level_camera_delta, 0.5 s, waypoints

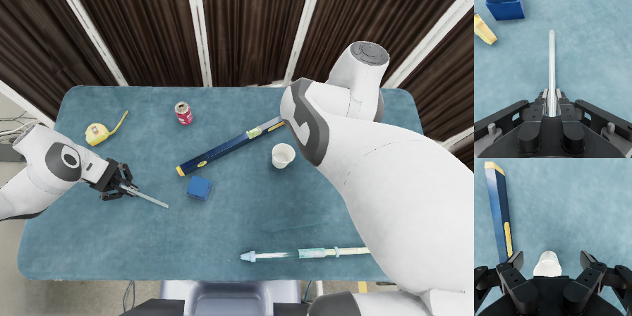R 235 688 336, -1 100 0, 48 1 -88, 85. L -343 829 196, 46 87 -19, -39 0 -92, 11. Camera 853, 1 94 35, 100 -1 0

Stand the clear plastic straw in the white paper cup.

R552478460500500500499 L506446500502503502501
